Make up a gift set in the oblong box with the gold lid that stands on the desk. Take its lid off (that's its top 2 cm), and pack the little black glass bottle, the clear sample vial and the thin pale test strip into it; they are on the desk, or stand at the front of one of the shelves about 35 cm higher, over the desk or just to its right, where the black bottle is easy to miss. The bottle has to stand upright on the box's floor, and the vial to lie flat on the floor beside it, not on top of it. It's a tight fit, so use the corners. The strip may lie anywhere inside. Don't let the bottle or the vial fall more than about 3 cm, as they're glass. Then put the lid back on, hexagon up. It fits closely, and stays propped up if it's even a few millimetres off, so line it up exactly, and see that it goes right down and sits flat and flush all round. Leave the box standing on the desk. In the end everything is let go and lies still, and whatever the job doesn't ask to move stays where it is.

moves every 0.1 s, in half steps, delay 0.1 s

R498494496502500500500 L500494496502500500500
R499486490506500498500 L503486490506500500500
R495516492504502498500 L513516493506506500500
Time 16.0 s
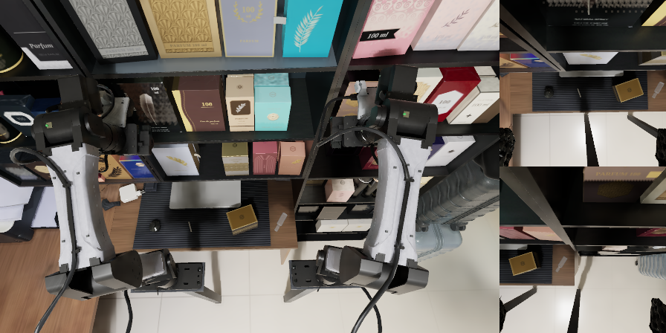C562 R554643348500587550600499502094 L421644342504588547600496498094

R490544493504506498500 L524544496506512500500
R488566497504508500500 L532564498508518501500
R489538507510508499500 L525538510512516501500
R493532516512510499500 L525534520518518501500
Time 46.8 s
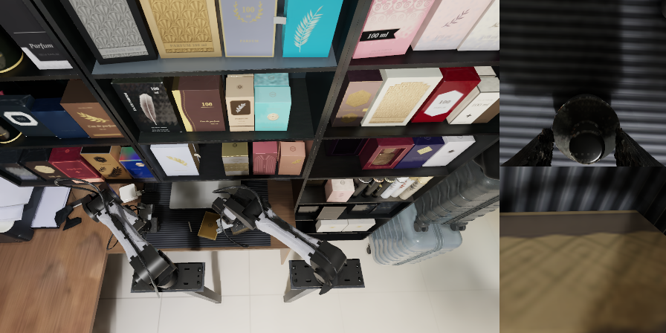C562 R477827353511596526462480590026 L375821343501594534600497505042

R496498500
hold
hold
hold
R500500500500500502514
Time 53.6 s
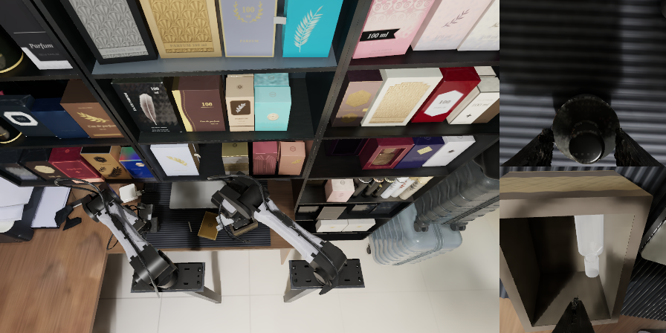C562 R480809351513597521459486590000 L375821343501594534600497505042

R483490515510498507500
R481496517510500507500
R479500519510500507500
R479502519510500507500
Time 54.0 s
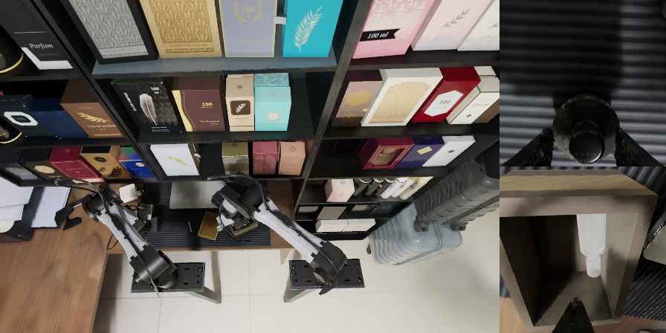C562 R480809351513597521458486590000 L375821343501594534600497505042

R481502517510500507500
R485500515508500505500
R485498515508500505500
R483496515508500507500
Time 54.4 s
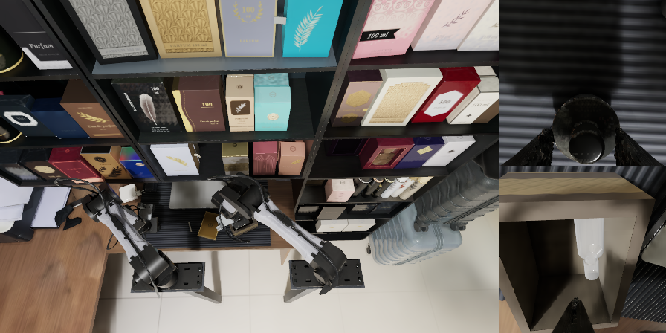C562 R480810351512597521458486590000 L375821343501594534600497505042

R485496513508500505500
R485496513508500505500
R489496511506500504500
R489498507
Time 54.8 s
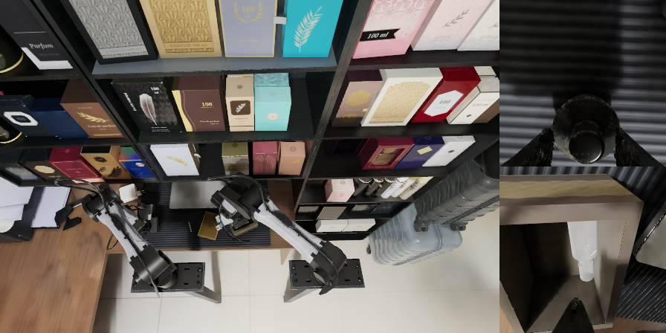C562 R479810352511597523459484590000 L375821343501594534600497505042

R492498503
R496498502
hold
hold
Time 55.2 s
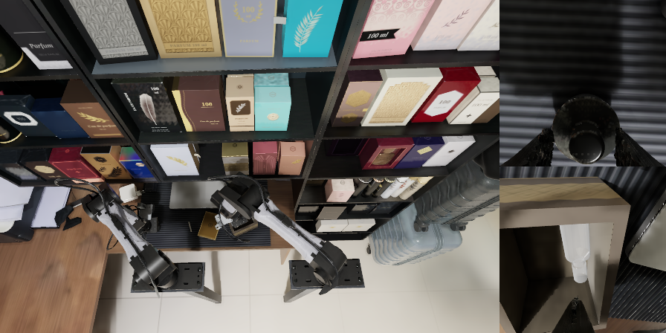C562 R478810353510597524459482589000 L375821343501594534600497505042

hold
L500500500502500502495
L500500500502500502495
L500500500500500502494
L498500500500500500494
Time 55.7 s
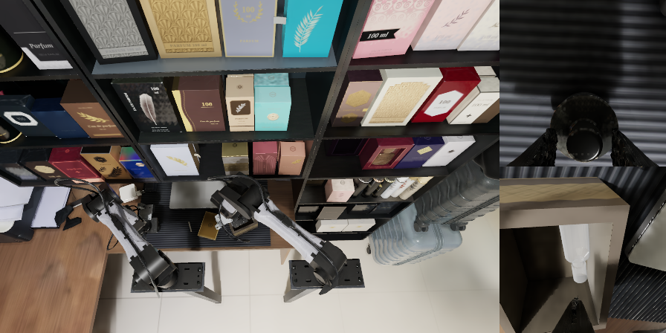C562 R478810353510597524459482589000 L375821343501594534600497505037

L496500502500500502494
L496500500500498502494
L498500502500500502494
L496500500500500502494
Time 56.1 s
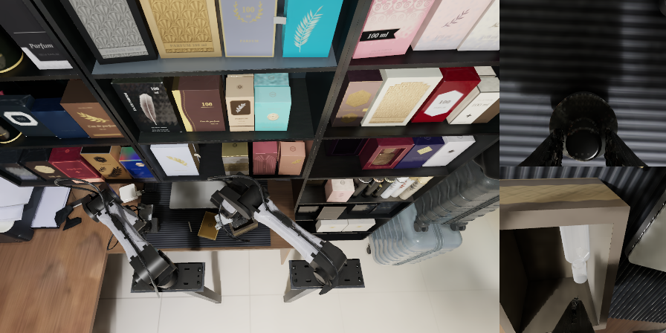C562 R478810353510597524459482589000 L376821343501594534600497505028

L496500500500500500494
L496500500500500502494
L498500502500500502494
L498500502500500500494
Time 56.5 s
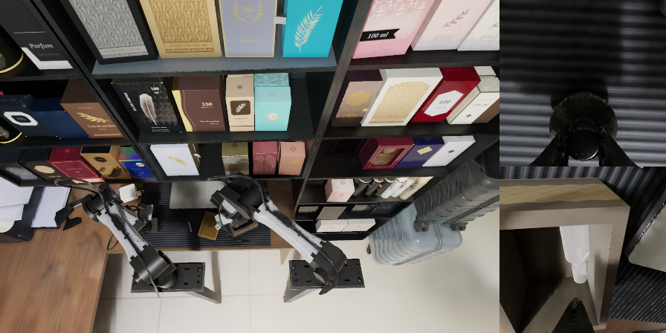C562 R478810353510597524459482589000 L376821343501594534600497505021

L498500500500500500495
L498500500500500500495
L498500502500500500507
hold
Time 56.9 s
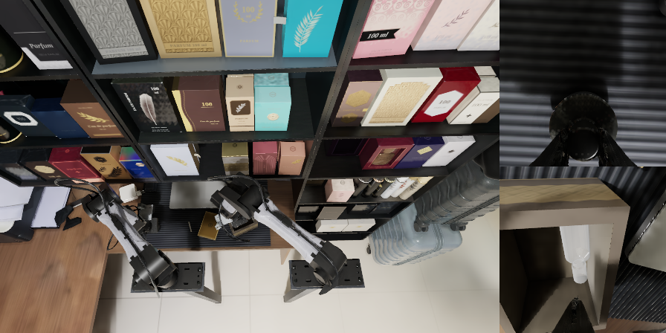C562 R478810353510597524459482589000 L376821343501594534600497505021

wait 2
R491490507502500502500 L489490511502500502500
R483480515504500504500 L479482519506500504500
R502458498501502508500 L499458520504498504500
R525438482497502512500 L519432521504496504500
R536432474495504518500 L540428525506492504500
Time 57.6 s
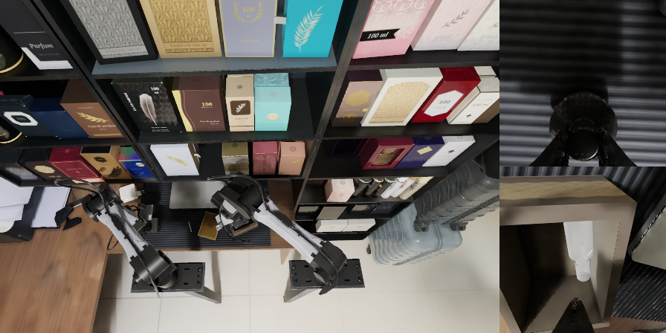C562 R483808349512597522458485590000 L378819341503594533600496504021

R527438486496506526500 L547434537507488509500
R516448497498506532500 L543448549511484513500
R504460506498504528500 L515456549513484513500
R508462507498502528500 L512452551515480513500
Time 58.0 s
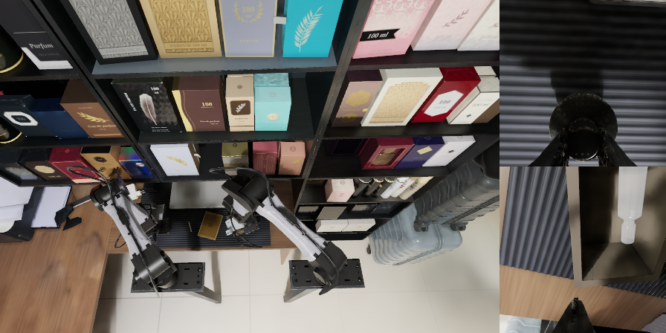C562 R493801342509598517462488592000 L394815341505595530600494504021

R512458507498502530500 L520450552515478513500
R528450502496502530500 L535446549513478513500
R517458509496502526500 L527452550513482511500
R515460511498500526500 L525452550513480511500
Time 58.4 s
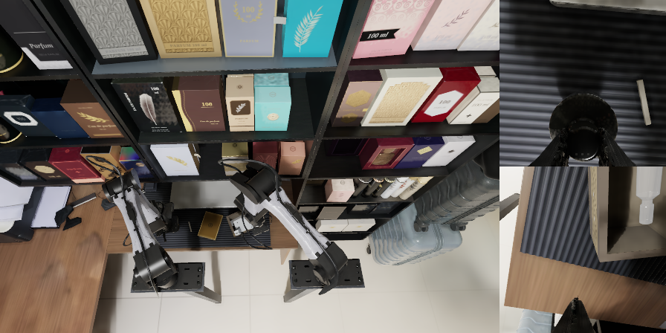C562 R500798338503599513466489593000 L402813341503595530600495507021

R517458513498498528500 L524448552515476511500
R529450510498498530500 L540444551515476511500
R525460512498500526500 L533450550515480509500
R523462512498498526500 L533450550515478509500
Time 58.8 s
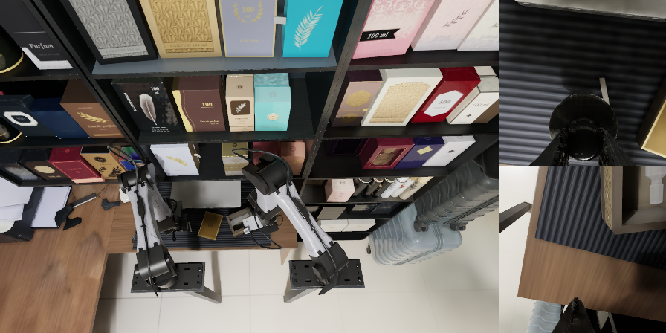C562 R510793337495600509471490595000 L415810342501595530599496510021

R525460510498496526500 L535448549516476507500
R536452507496496528500 L547444549515474509500
R528458508498496524500 L538450551516478507500
R528460506498496524500 L541450549516476507500
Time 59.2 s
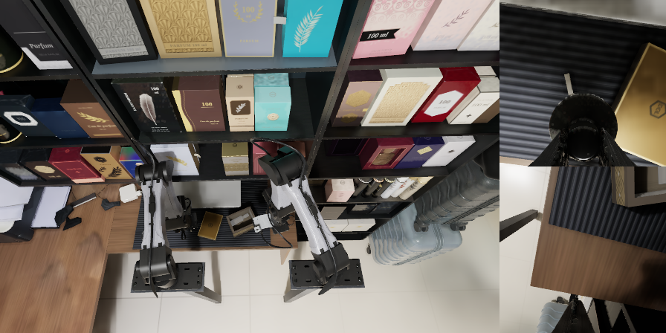C562 R518789336489599505474492596000 L425807343499595530599497513021

R532460502498494524500 L543450545516474505500
R543454493496494526500 L555446542514474505500
R534462500498496522500 L545452539514478505500
R533462492496494522500 L546452535512476505500
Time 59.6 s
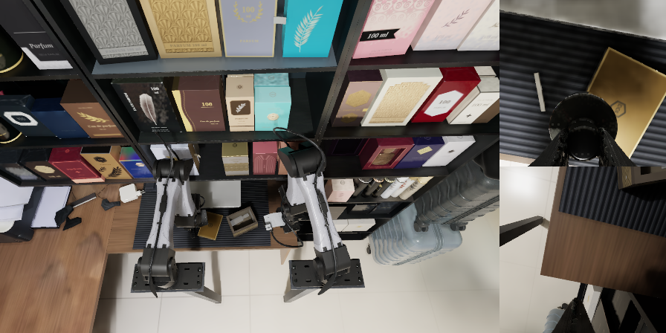C562 R527784335482598503477493597000 L436803346497595533598497517021

R535462484494492524500 L548454527508474505500
R546456471490492523500 L561454520506472504500
R538464471490496521500 L551460520506478504500
R523478466489492519500 L549462520506476504500
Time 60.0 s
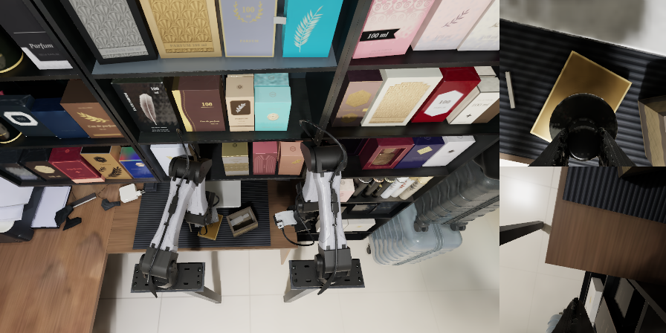C562 R536781334476597502479492597000 L447800347496594534598496521021

R511490459485490519500 L549462521504474506500
R513496453483492519500 L562460524506474506500
R511498459485496517500 L556460530508478505500
R501498464487496515500 L560462534510476505500
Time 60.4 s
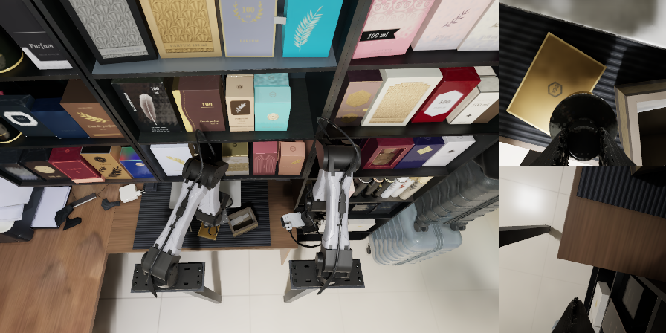C562 R540780330473596498476495597000 L457798346494595531597497526021

R488498469489496513500 L560466530508474505500
R486498473489498513500 L568468525506474506500
R486500475489498511500 L577474519505478508500
R486500475489500511500 L567478517505476508500
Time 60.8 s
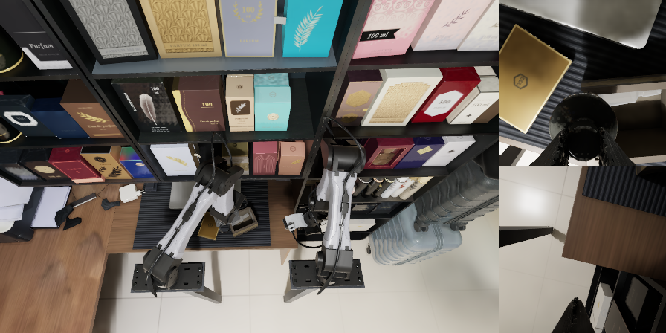C562 R540780330471596496475496597000 L467798347493595531595497531021

R487500479491500509500 L551482514503476510500
R491498483493500508500 L523484510503478510500
R497498492 L510490507503482512500
L502496504503484512500
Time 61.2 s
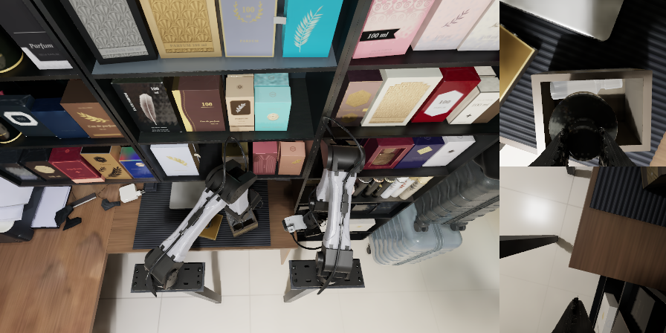C562 R538780327467594493474499597000 L478798348492595531593496536021

L504500506503486512500
L504504504503488512500
L496508498501490512500
L488510493501490514500
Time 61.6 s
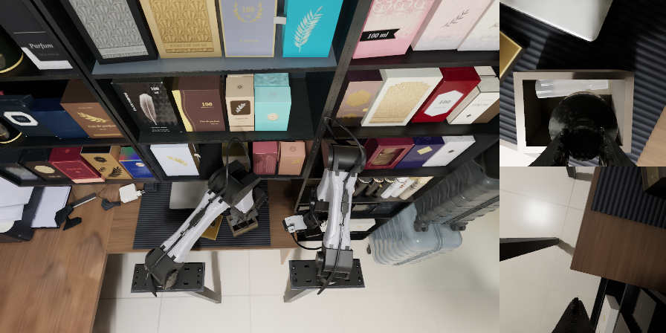C562 R538780327466594492474499597000 L483798350491595531592496539021

L488508493501490514500
L492508495503490512500
L492504499503492512500
L488500499503492512500
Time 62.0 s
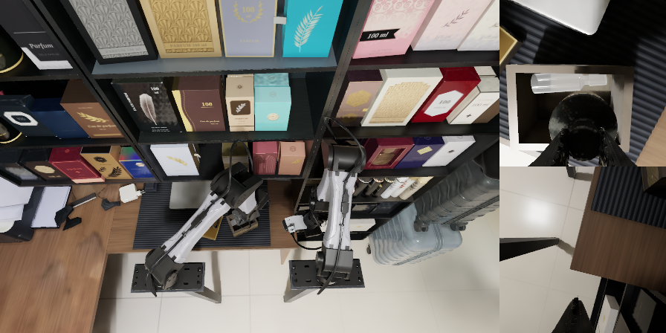C562 R538780327466594492474499597000 L485800349490595530591497541021

L482498501503492512500
L480498499503494512500
L480498501503494512500
L480498501505494512500
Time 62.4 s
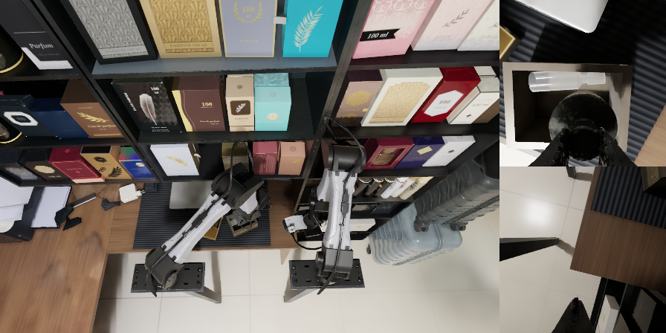C562 R538780327466594492474499597000 L485800349489595529591498542021

L484498501503496510500
L488498499503498508500
L492498499
hold
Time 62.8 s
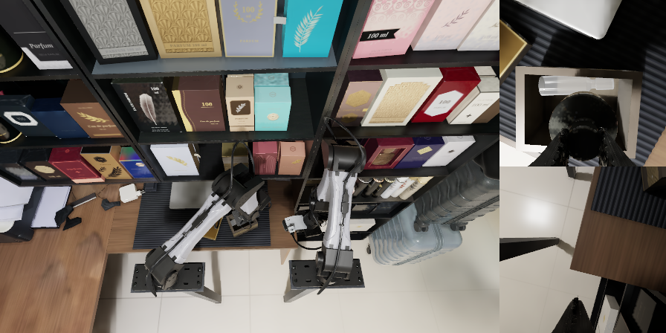C562 R538780327466594492474499597000 L483800349484594531590501543021

hold
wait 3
L502506494498498498500
L505508488
L505508488
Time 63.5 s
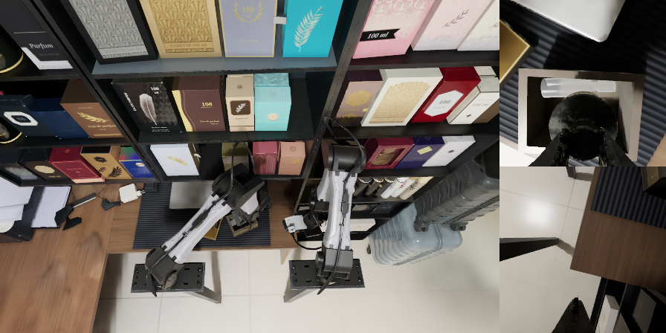C562 R538780327466594492474499597000 L482800349483594531590502544021

L507506492
L506502498
L504502500
L506514502
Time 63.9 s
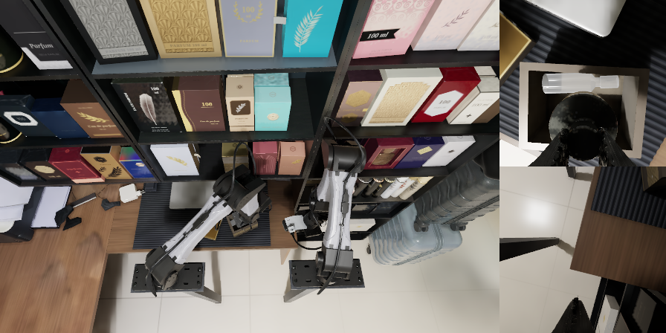C562 R538780327466594492474499597000 L483801348483594531590502544021

L508528503
L516536501
L522536500500502496500
L532532498502506496500
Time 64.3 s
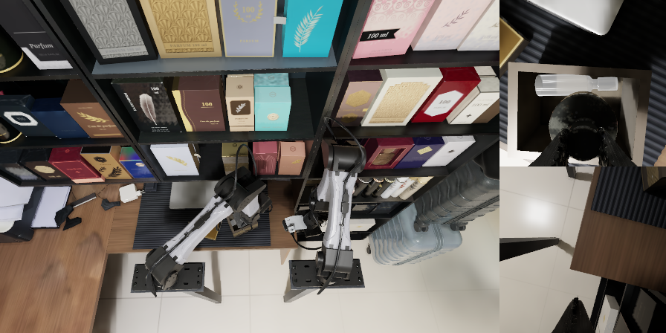C562 R538780327466594492474499597000 L484806348483594531590501544021

L536528499502508496500
L532528500502506496500
L524526502
L512518501
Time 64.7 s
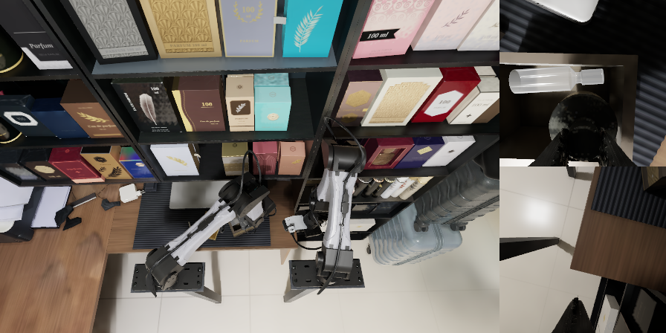C562 R538780327467594492474499597000 L488811348485593533591500541021

L508508499
L508500499
L508500499
L506508500
L506516500
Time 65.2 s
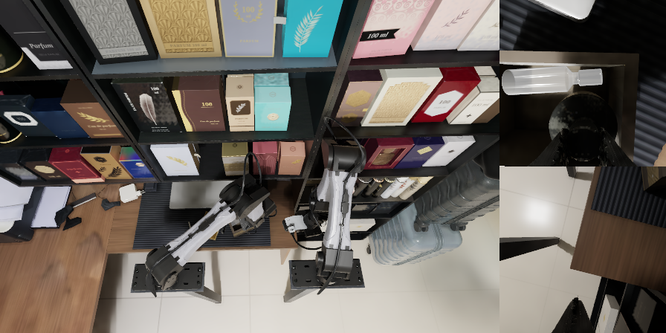C562 R538780327467594492474499597000 L488812348485593533591500541021

L504522500
L506516500
L504514500
L506514500
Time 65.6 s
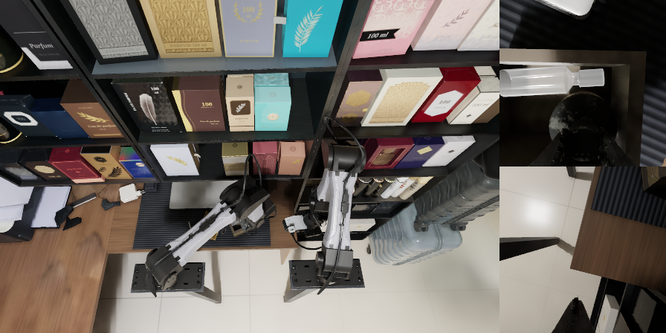C562 R538780327467594492474499597000 L488815348485593533591500541021

L504518500
L504518500
L504512500
L504506502
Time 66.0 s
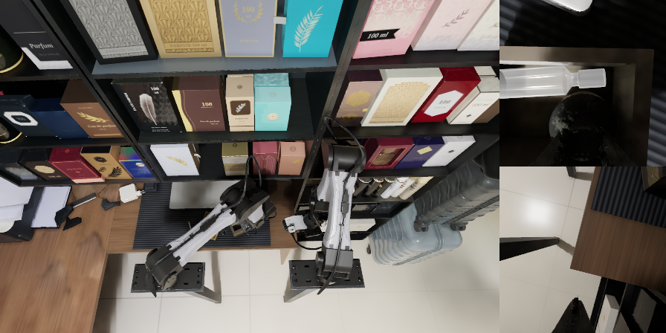C562 R538780327467594492474499597000 L488817348485593533591500541021

L504502502
L504502502
L504500502
L504500502
L504500502
L506500500
L506502500
L506502500
L506500500
L504500500
L504500498
L504500500
L504500498
L504500500500500498514
L504500500500500498505
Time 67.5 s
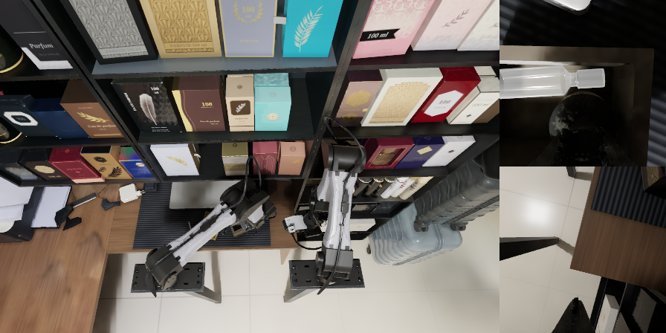C562 R538780327467594492474499597000 L489818348486593533591500541024

hold
hold
hold
hold
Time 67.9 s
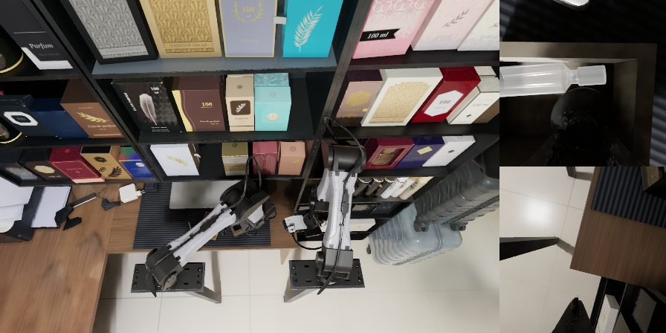C562 R538780327467594492474499597000 L489818347486594532591500541027

hold
L509490511502500498500
L519482519504500496500
L509458519504498496500
L499436518502496498500
L473424514500494498500
L456420525500494498500
L458434529500494498500
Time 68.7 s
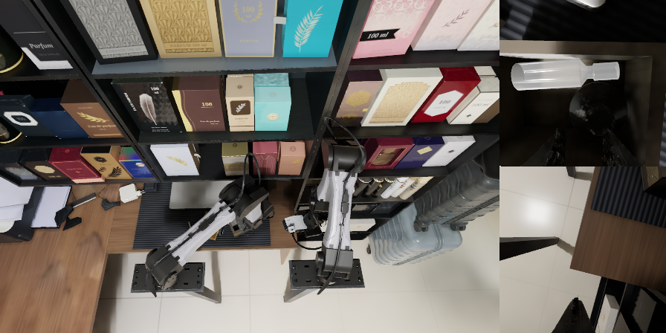C562 R538780327467594492474499597000 L484811346485594529590501543027

L448450524498498496500
L443460516496504494500
L433460511495508492500
L433472505495508492500
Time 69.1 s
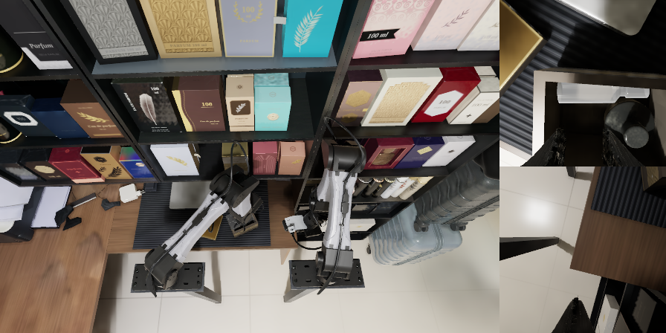C562 R538780327467594492474499597000 L472808345485596524589503546027

L440484500495510492500
L456492499497512492500
L450494494497512492500
L441500488495510492500
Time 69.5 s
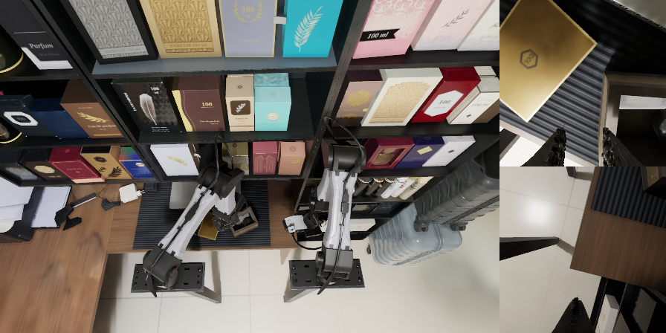C562 R538780327467594492474499597000 L461808343488597520590502544027

L427504479492510493500
L420512470490510493500
L420518462488512493500
L421524456486514493500
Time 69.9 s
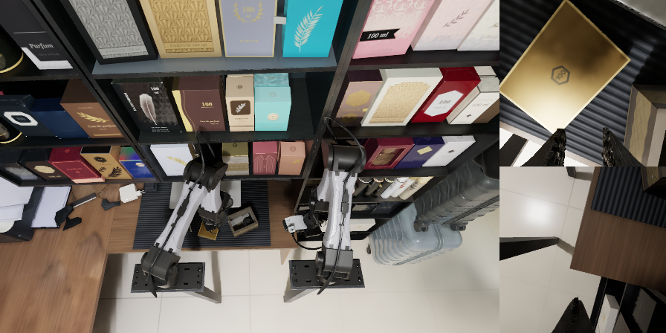C562 R538780327467594492474499597000 L449809342492598516590500544027

L419522458484516493500
L418520468484516493500
L420518474486516493500
L424516493484516493500
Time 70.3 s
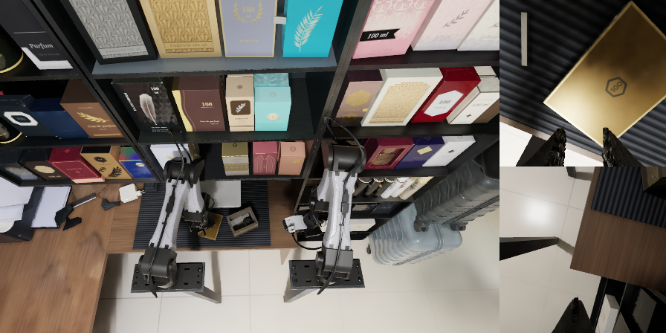C562 R538780327467594492474499597000 L434812338495599510590500543027

L436514503484518493500
L447510512484518493500
L458508499482516493500
L480506475480514493500
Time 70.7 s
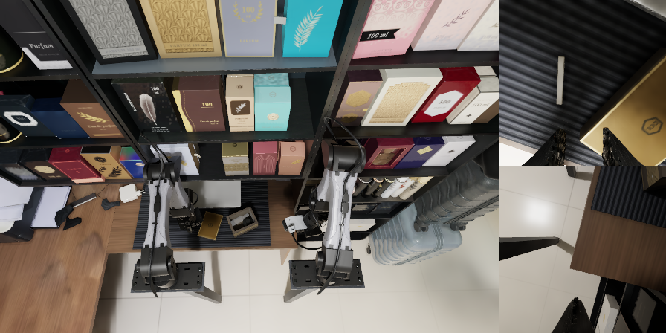C562 R538780327467594492474499597000 L424813344497599511591498541027

L488510467478512492500
L492514467480510493500
L490518475482506493500
L490518475484504495500
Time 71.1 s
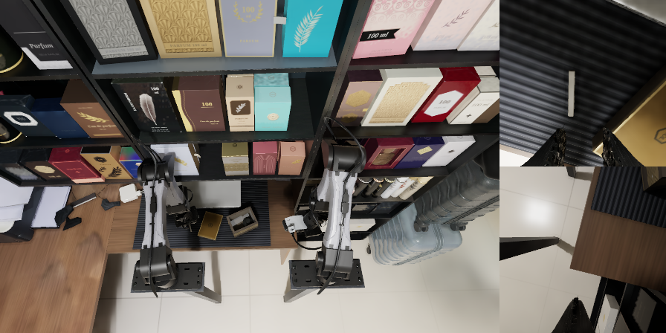C562 R538780327467594492474499597000 L420815346499600508593498537027

L494516472482504495500
L496514470482504495500
L494514470484504495500
L494514470484502495500
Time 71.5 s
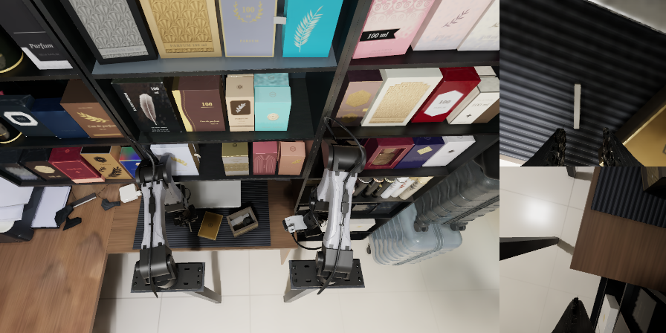C562 R538780327467594492474499597000 L418817348500600506593498536027

L498512468484502495500
L504508466486502495500
L506504466486502495500
L507504464486502495500
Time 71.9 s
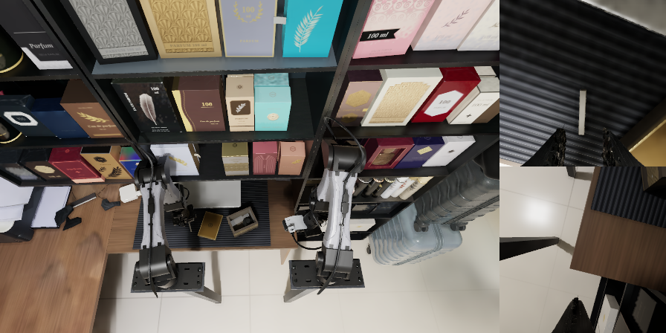C562 R538780327467594492474499597000 L416818348500600505593498536027

L506504466486502495500
L506504466488502495500
L506504472490502495500
L503502480494500496500
